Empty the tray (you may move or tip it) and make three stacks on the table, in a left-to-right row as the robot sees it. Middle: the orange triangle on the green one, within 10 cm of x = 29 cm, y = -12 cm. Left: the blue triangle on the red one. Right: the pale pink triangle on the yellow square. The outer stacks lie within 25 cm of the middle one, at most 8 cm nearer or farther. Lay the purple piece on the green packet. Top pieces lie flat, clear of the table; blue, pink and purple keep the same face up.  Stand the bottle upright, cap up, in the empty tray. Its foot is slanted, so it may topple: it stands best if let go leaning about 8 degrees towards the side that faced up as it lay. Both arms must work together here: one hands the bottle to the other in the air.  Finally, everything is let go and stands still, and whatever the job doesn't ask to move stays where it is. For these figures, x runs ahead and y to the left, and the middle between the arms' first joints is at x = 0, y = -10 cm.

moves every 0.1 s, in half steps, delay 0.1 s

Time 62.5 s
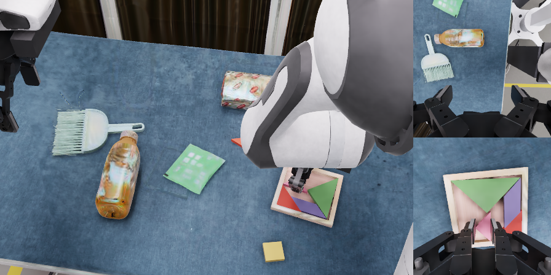C553 R543702376500600499459499409022e542549307 L432634364501600496489496401085e416546250

R503476504502500500479
R500462498502490500479
R496454488502482500490
R490452471500466500490
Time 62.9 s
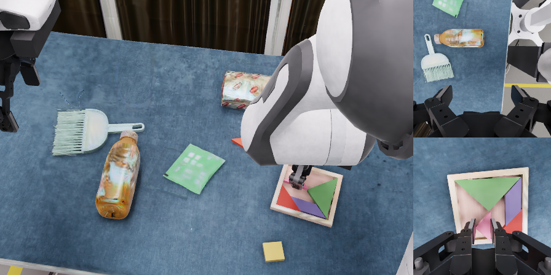C553 R543700377500600500460500409022e542548305 L432634364501600496489496401085e416546250

R485452458500452500490
R482466448500444498490
R479478443500442498490
R478488439498440498490
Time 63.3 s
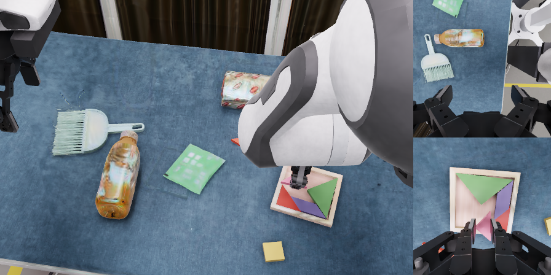C553 R540694373500600501478501403022e543545298 L432634364501600496489496401085e416546250

R478494439498440498490
R479496443500440500490
R479496444502440500490
R480496446502440500490
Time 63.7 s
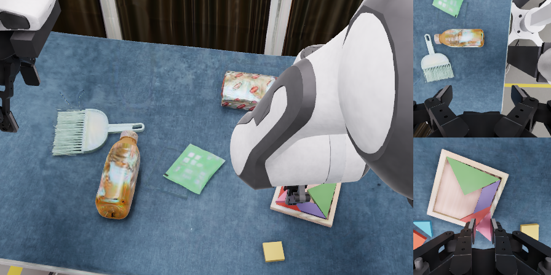C553 R536694363500600499505499400022e542543292 L432634364501600496489496401085e416546250

R480494448504440499490
R478494451506438499490
R477496453506438501490
R477496453506438501490
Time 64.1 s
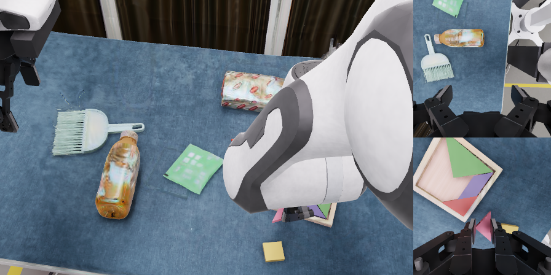C553 R533694355500600498532498405022e542541287 L432634364501600496489496401085e416546250

R477496453506440501490
R475496453506440501490
R475494453506442501490
R481494469506456501490
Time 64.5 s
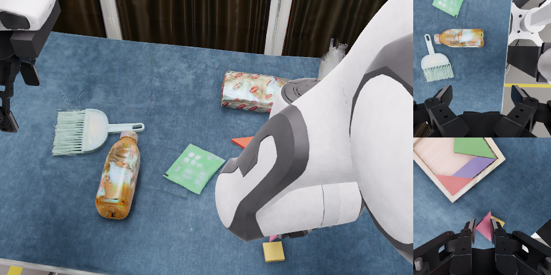C553 R529694347501600498557498418022e541540282 L432634364501600496489496401085e416546250

R484504476506458501490
R488512486504456501490
R491516491504462501490
R493520497504466501490
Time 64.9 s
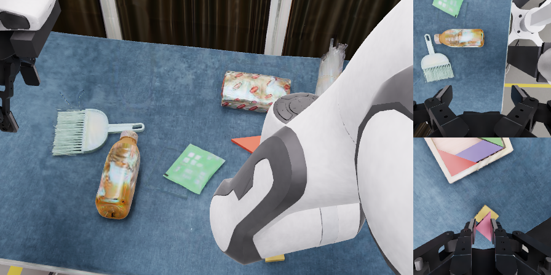C553 R527694342501600498572498430022e541539279 L432634364501600496489496401085e416546250

R494524501504470501490
R496526503502474502490
R497530507502480502490
R497532509502486502490
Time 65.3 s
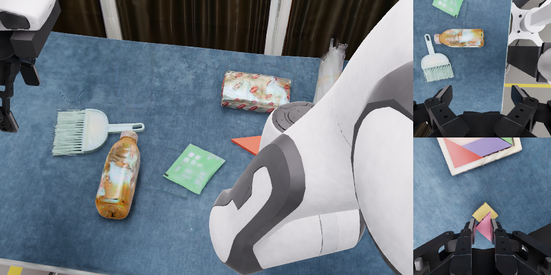C553 R526696341501600499579499439022e540540280 L432634364501600496489496401085e416546250

R498530510502490502490
R497528509502492500490
R498524510502492500490
R498520512502494500490
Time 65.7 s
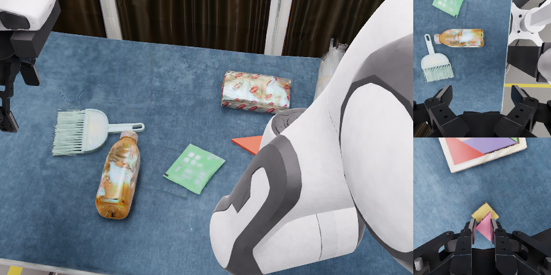C553 R526698340501600499581499441022e540540284 L432634364501600496489496401085e416546250

R498516512
R498514514
R498512514
R498512514
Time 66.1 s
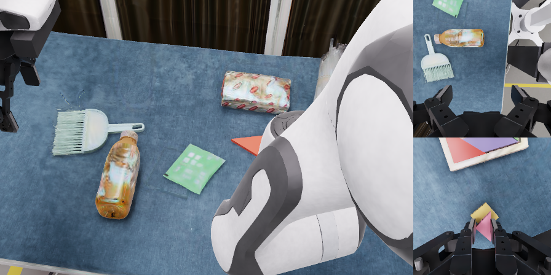C553 R526699340501600500582499442022e540541285 L432634364501600496489496401085e416546250

R498512512
R500510510
R499506508
R501502506
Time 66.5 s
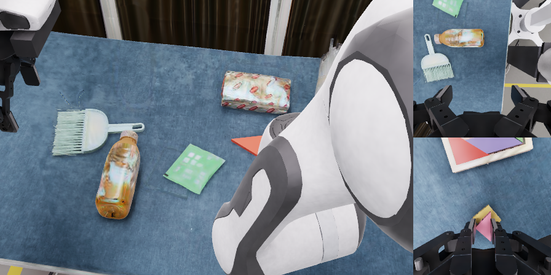C553 R526700341501600500582500443022e539541287 L432634364501600496489496401085e416546250

R501500504
hold
R502496500
R504496497
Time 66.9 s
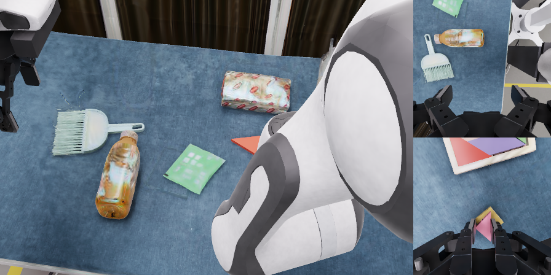C553 R526701342501600500582500443022e539542289 L432634364501600496489496401085e416546250

R502496498
R502496498
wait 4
R500500498
R500506498
R500506498500498500514
R500506498500500502514
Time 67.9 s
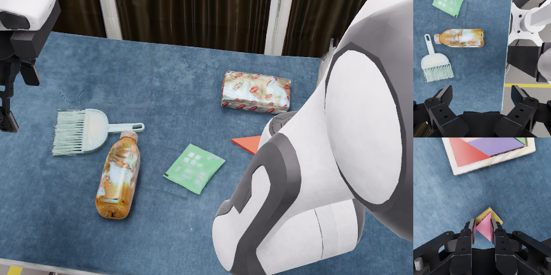C553 R526701342501600500582500443022e539542289 L432634364501600496489496401085e416546250

R501490496500500502514
R501476494500500502508
R506462497500488500500
R512452500498478500500
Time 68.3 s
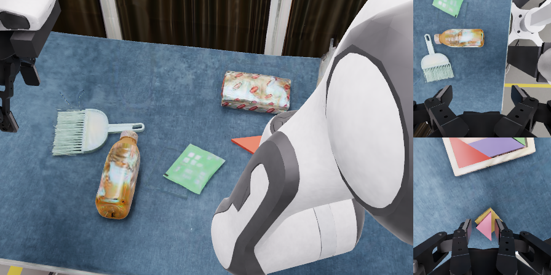C553 R526700343500600501582500443036e539541288 L432634364501600496489496401085e416546250

R526454508496464501528
R535458517494454501528
R544472526494448501525
R548484535494444501517
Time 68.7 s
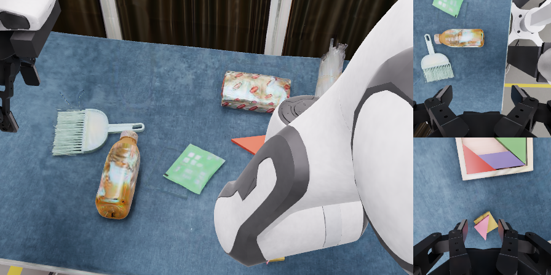C553 R529694345500600501591500458050e541540281 L432634364501600496489496401085e416546250

R548492539492442501509
R549498541492440501500
R547502543490440500500
R547508545490440500500
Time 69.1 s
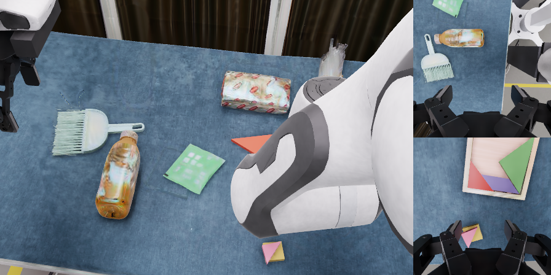C553 R536691350500600501599500484063e543540280 L432634364501600496489496401085e416546250

R548512547490440500500
R550514547490440500500
R550514547488440498500
R550514547488438498500
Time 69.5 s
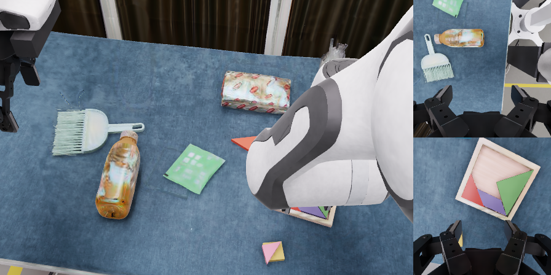C553 R543691357500600500599500513063e544540284 L432634364501600496489496401085e416546250

R550522547490438498500
R548530547490440498500
R535530533490456498500
R529538528490456498500
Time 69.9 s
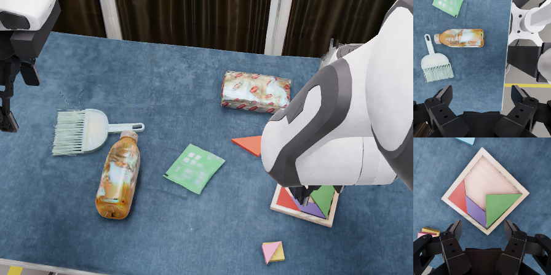C553 R550692363502600499592498540063e545542290 L432634364501600496489496401085e416546250

R522540523490454498500
R515536518492462499500
R513536516494466499500
R508536515494470499500
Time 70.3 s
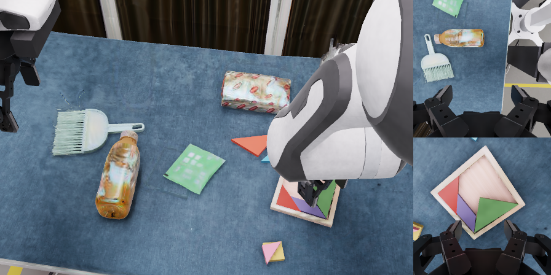C553 R553696366504600497582499557063e546544296 L432634364501600496489496401085e416546250

R506532513496476499500
R502530514498484500500
R500528516498488500500
R500526514500492500500
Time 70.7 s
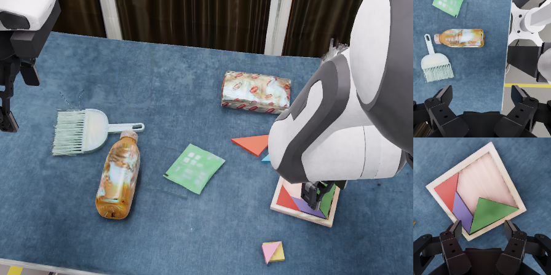C553 R554698366505600495577499564063e546545299 L432634364501600496489496401085e416546250

R498524514500494500500
R498524512
R498522510
R497522509
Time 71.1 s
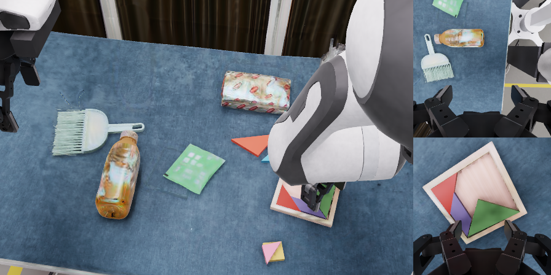C553 R554700367505600495576499565063e546546301 L432634364501600496489496401085e416546250

R497522509
R497520509
R497518509
R497516509
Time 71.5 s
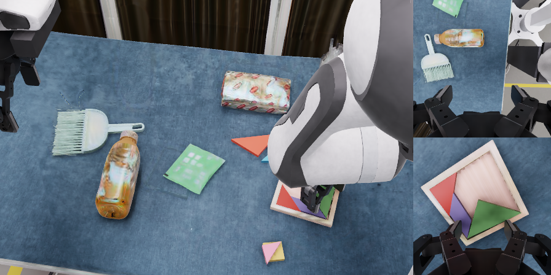C553 R554701366505600495576499565063e546547303 L432634364501600496489496401085e416546250

R498514510
R499512508
R501508506
R501504504
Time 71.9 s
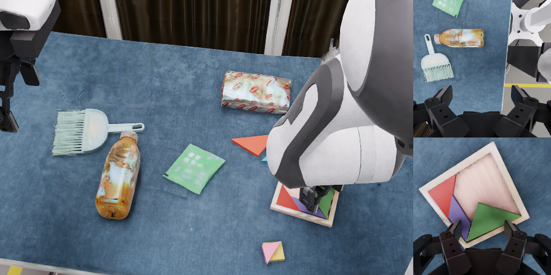C553 R554702367505600495575499566063e546548304 L432634364501600496489496401085e416546250

R500504502
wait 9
R498508498
R495512497
R493514497500514502500
R494516499500526502500
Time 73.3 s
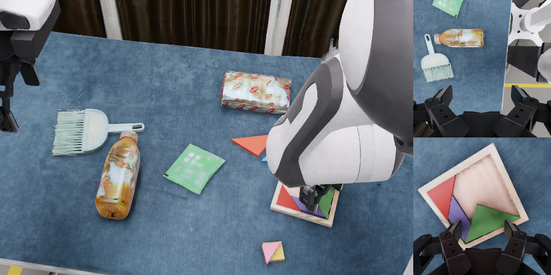C553 R554703368505600495575499566063e546548305 L432634364501600496489496401085e416546250

R492516501500538500500
R492514503498544500500
R492512503498548500500
R492510503498550500500
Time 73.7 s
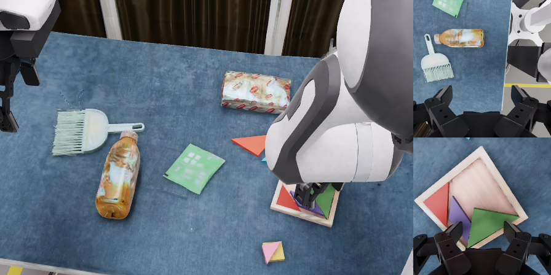C553 R554703369504600496584499555063e546548306 L432634364501600496489496401085e416546250

R490508502496550501500
R488504502496550499500
R486502504496550499500
R486500504496550499500
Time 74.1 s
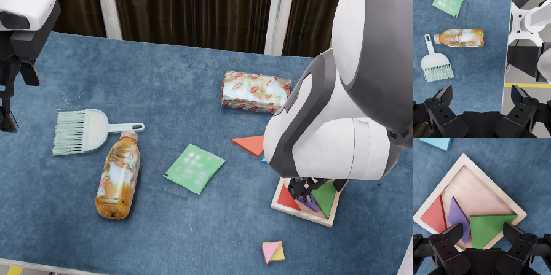C553 R554704370502600496594499535063e545549307 L432634364501600496489496401085e416546250

R486500504496550501500
R488498504494550501500
R490498503494550501495
R492496503494550499495
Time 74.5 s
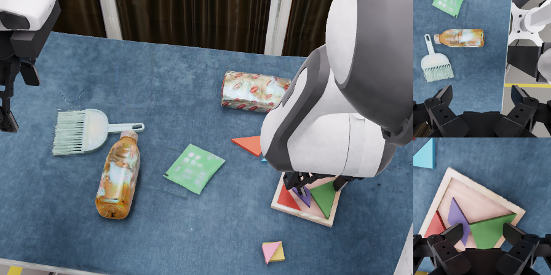C553 R553705372501600496599500513062e545550309 L432634364501600496489496401085e416546250

R494496503494548499493
R494496501492548499500
R496494501492550501494
R496494501492550501500
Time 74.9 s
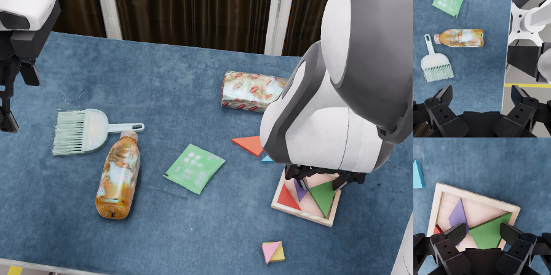C553 R553705374500600496600500491055e544551309 L432634364501600496489496401085e416546250

R495472493494536501500
R494448487494524501500
R484436488496504501500
R476424491498490500500
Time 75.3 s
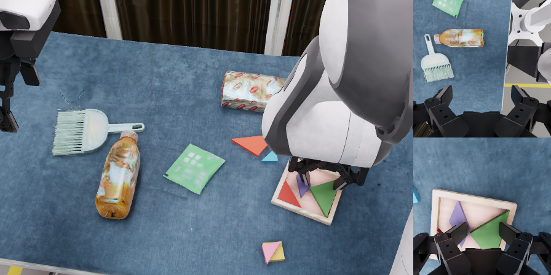C553 R554703375499600496597500476051e544550309 L432634364501600496489496401085e416546250

R461428498500474500500
R450434502502464500500
R457448496502468500500
R461470494502466500484
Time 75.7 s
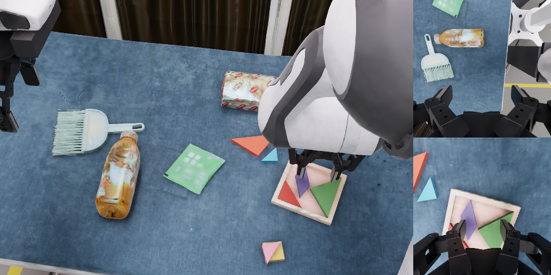C553 R550697378500600498599500487051e543548305 L432634364501600496489496401085e416546250

R468486491502464500484
R474494492502466500487
R481500493502470500495
R487506492504474499500
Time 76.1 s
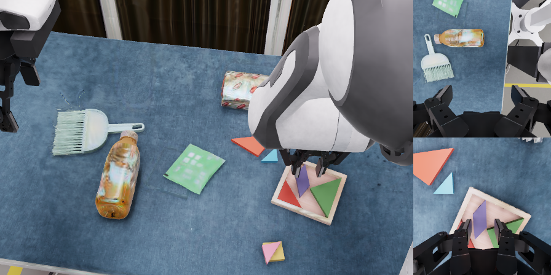C553 R546697379500600499600500504035e542548304 L432634364501600496489496401085e416546250

R491506491504478499500
R495506491502486500500
R496506488502492500500
R497502490
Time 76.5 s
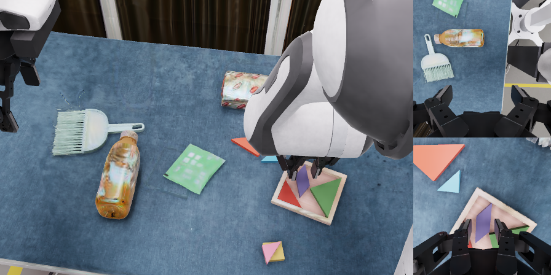C553 R545700379500600499599500513035e542549307 L432634364501600496489496401085e416546250

R497500490
R497496490
R497494492
R497490492
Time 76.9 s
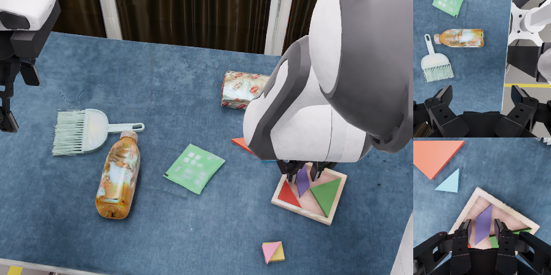C553 R545702379501600500599500514035e542550308 L432634364501600496489496401085e416546250

R497488492
R497486492
R497486492
R497486492
R497486492
R497486492
R499488492
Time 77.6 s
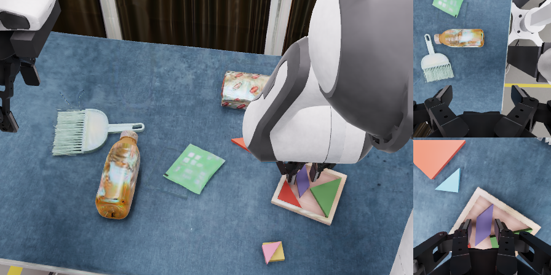C553 R545702379500600500599500515035e542550308 L432634364501600496489496401085e416546250

R499490494
R499494496
hold
hold
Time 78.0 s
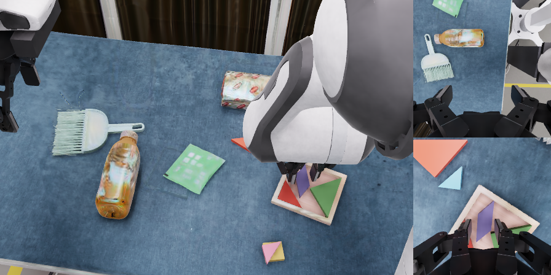C553 R545700378500600501599500515035e542549306 L432634364501600496489496401085e416546250

hold
R500504502
R500504502
R500504502
R500504502
R500504502
R500504502
R500504502
R503506506498510500500
R505510509498518500500
R505510509498518500500
R505510509498514500500
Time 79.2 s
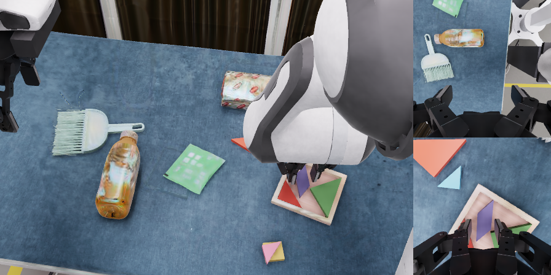C553 R545700378500600501599500513035e542549306 L432634364501600496489496401085e416546250

R503514510498512500500
R502516510500510500500
R500520510500508500500
R500522512500508502500
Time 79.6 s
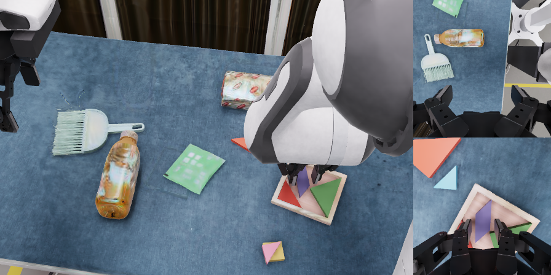C553 R545701377500600500599500510035e542549307 L432634364501600496489496401085e416546250

R500520514502508502500
R498520514502508502500
R498512514502506502500
R496508515502506502500
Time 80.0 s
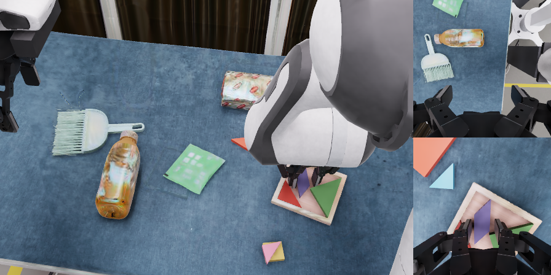C553 R546703377500600499600500509035e542550309 L432634364501600496489496401085e416546250

R496508515502506502500
R496508515502506502500
R496508515502506502500
R496508513502506502500
R498508512
R497506509
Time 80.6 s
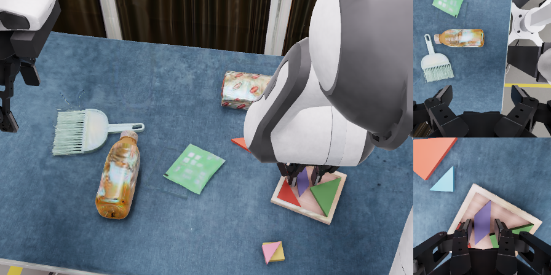C553 R545703378500600499600500508035e542550309 L432634364501600496489496401085e416546250

R499508504
R498508502
R500508500
R500506500
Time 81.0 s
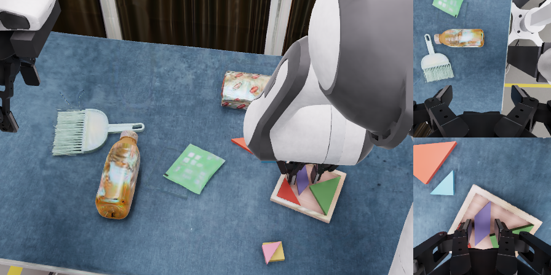C553 R545703379500600500600500507035e542551309 L432634364501600496489496401085e416546250

R500506500
R500506500
R500506500
R500506500
R500506500
R500506500
R500504500500500498465
R500500500500500498465
R498500498500500498468
R497500494500498498477
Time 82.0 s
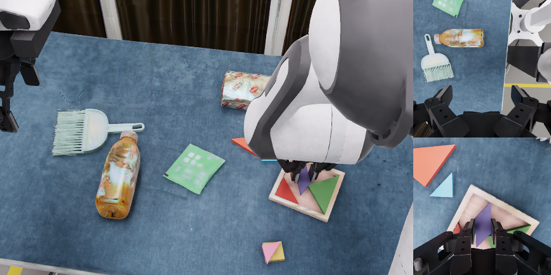C553 R546703380500600500600500506022e542551310 L432634364501600496489496401085e416546250

R496488488500498498479
R498474484500498498479
R482460487498502498479
R466446489498504498490
R438440491498508500490
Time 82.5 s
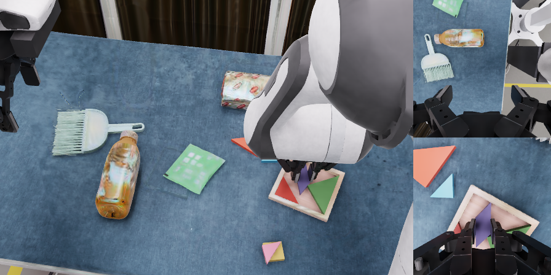C553 R545702380500600501600500505021e542551309 L432634364501600496489496401085e416546250

R418434492498508500490
R414438491498508498490
R412448491496508499490
R412460491496510499490
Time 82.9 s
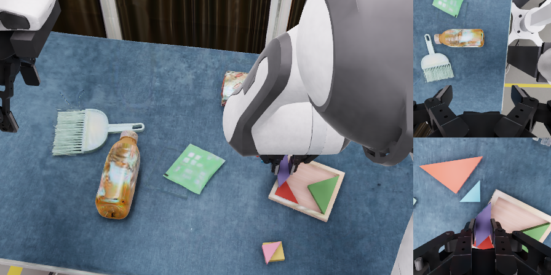C553 R534698382499600502600501501021e539549306 L432634364501600496489496401085e416546250

R410468494496510499490
R438472491495506497490
R438476493495506497490
R435480498495508495490
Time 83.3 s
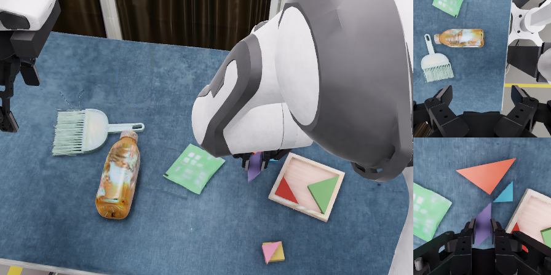C553 R520696382498600502600502496021e535549305 L432634364501600496489496401085e416546250

R423482500495510495490
R441484499495506495490
R435486500495506497490
R434486502495506497490
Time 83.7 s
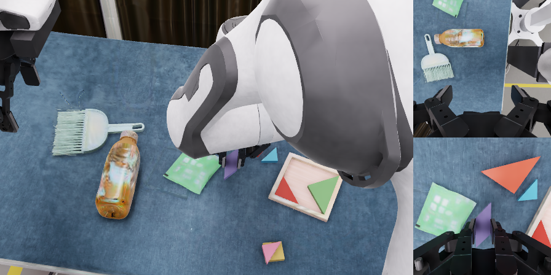C553 R509695383498600502600502491021e532549305 L432634364501600496489496401085e416546250

R430486505495508495490
R442486503495506495490
R450494502495506495490
R462498500495508495490
